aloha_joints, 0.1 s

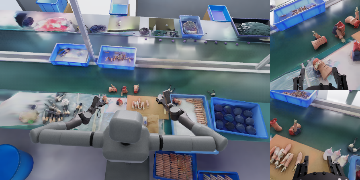R joints 3 99 -32 -131 85 6 -18, 424 -259 159, 76 31 -57, 37 -93 0, 46. L joints -24 90 70 -129 -60 -1 28, 404 268 102, 83 -26 -49, -39 -90 -20, 69. Camera -167 -36 1328, 49 0 -87, 5 -100 2
[-0.424, 1.565, 1.230, -2.258, -1.040, -0.021, 0.496, 0.98, 0.048, 1.725, -0.558, -2.280, 1.479, 0.096, -0.316, 0.65]

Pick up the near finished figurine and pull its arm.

[-0.400, 1.443, 1.250, -2.305, -1.099, 0.014, 0.737, 1.00, 0.048, 1.725, -0.558, -2.280, 1.479, 0.096, -0.316, 0.66]
